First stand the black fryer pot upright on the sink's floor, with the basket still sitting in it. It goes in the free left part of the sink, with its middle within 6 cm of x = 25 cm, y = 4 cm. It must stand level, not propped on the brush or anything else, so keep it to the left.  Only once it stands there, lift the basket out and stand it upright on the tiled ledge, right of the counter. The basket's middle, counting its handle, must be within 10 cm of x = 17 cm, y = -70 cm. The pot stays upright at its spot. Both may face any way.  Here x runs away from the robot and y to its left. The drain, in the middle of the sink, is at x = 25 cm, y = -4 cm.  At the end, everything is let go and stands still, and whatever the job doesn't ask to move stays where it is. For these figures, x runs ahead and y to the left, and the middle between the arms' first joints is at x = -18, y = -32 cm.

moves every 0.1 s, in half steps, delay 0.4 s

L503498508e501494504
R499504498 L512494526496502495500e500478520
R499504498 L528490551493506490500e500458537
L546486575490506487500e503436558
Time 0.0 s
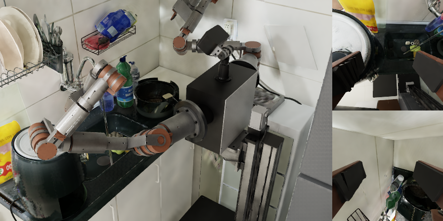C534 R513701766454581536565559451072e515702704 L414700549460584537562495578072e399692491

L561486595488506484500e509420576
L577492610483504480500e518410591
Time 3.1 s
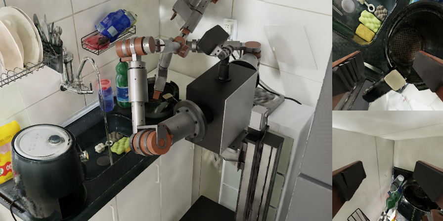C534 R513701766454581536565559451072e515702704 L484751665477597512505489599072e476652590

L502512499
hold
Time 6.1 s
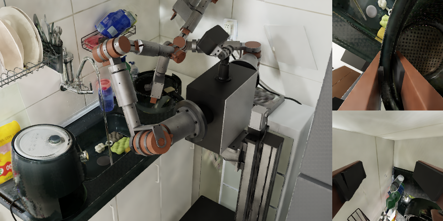C534 R513701766454581536565559451072e515702704 L481745636478597507506495600011e454645575

L382552406491428512490e518484484
L384546392493420510490e518482481
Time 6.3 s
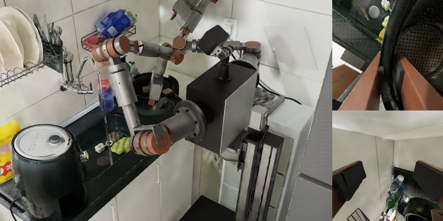C534 R513701766454581536565559451072e515702704 L477747634476597503498496600011e454644574

L394536382494418512490e517482482
L411526381496418511490e515484484
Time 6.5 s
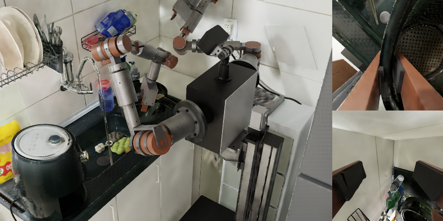C534 R513701766454581536565559451072e515702704 L467753627474596494477500597011e456643573

L432520389499424508490e512486483
L449514405502434509490e509488486
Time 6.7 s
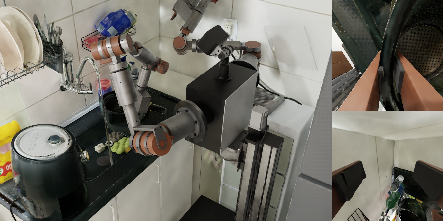C534 R513701766454581536565559451072e515702704 L454759617473595484451501587011e458641572

L468508427500450507490e507492490
L483504458500472503490e505494494
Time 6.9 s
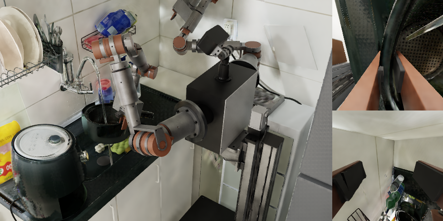C534 R513701766454581536565559451072e515702704 L444762604476593474426500568011e460639570

L495502484500490500490e502498496
hold
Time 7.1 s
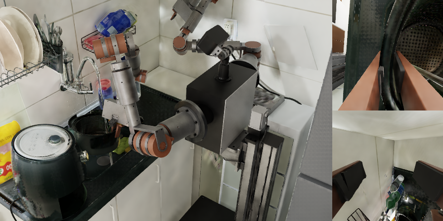C534 R513701766454581536565559451072e515702704 L437764593481593468411497545011e461638568

hold
hold
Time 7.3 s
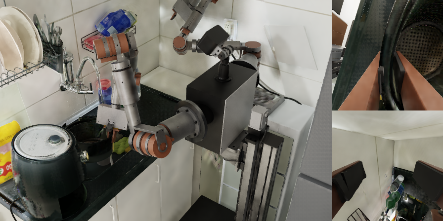C534 R513701766454581536565559451072e515702704 L435765587484592465405495530011e461637567

hold
L499514506502496499490e500506513
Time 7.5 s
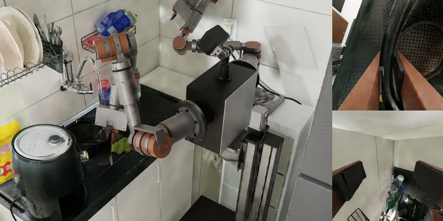C534 R513701766454581536565559451072e515702704 L434766586485593466404495528011e461637567

L502554519506488495490e490524543
L501600532512482493490e478548574
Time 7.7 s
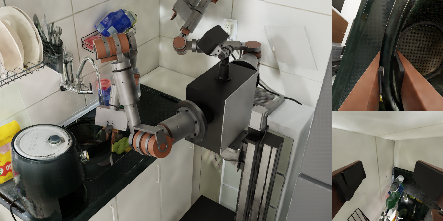C534 R513701766454581536565559451072e515702704 L434766586485593466404495528011e461637567

L498624534514476495490e474566592
L490626527513474498490e475576591
L488610517512480499490e480572577
